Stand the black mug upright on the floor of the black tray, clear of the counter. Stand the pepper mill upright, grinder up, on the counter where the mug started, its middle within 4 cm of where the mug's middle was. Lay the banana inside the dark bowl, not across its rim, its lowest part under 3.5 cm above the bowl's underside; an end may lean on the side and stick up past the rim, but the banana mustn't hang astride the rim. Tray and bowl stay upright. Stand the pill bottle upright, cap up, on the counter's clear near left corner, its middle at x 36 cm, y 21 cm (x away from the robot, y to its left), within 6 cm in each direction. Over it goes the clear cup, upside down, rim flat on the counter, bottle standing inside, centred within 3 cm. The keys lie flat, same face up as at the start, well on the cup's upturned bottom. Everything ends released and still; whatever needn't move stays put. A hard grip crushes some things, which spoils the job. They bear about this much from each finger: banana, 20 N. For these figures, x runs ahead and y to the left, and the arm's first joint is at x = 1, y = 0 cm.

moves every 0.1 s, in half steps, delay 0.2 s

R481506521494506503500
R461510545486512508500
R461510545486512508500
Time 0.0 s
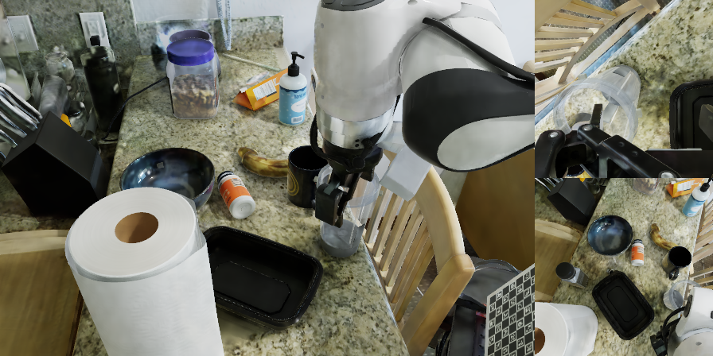C539 R535616374513596525444527422088e644535340

R449508558482516508500
R438504562479516509500
R427502569475516511500
R439500555481510510500
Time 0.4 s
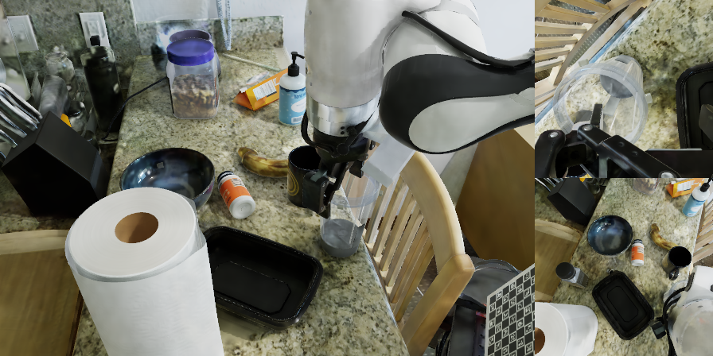C539 R532619380511598519438521425088e641534342

R437502559481510510500
R433502559479512509500
R426500566478514511500
R438500557482510508500
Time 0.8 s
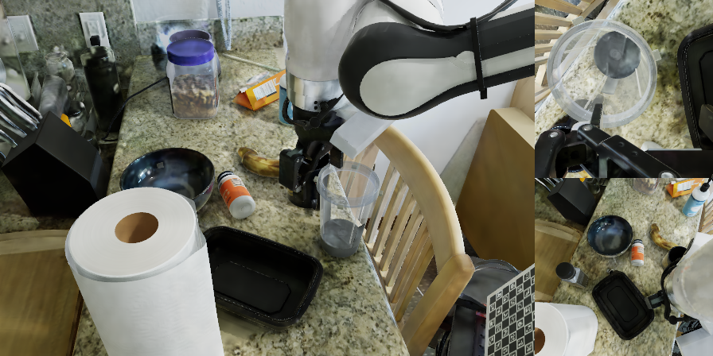C539 R524620389507599509431512428088e633534347

R437510559481512510484
R433520559477514512484
R429526566476516514487
R442520555480512512500
